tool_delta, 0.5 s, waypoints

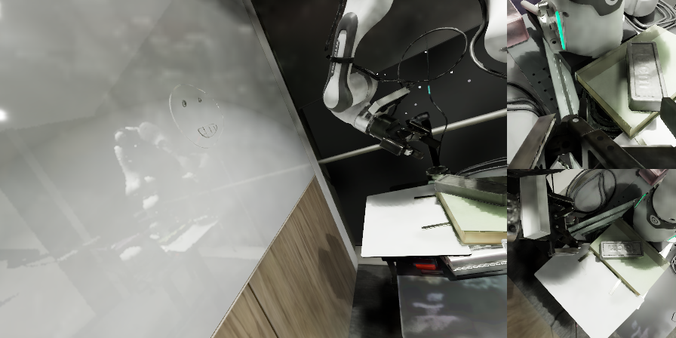R 415 273 571, 26 63 -73, -93 -5 -37, 72. Camera 444, -9 18 98, 90 44 0

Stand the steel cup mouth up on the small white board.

R383420474513534498501
